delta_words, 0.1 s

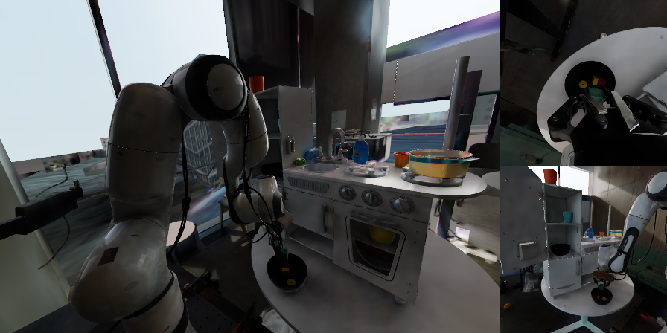R 66 539 605, 10 99 -1, 12 -1 99, 39. Camera 681, -3 24 97, 99 11 0

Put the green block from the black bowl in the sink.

R right 12 up 77 away 1 tipnear 1 cw 6 tipright 12 close 39
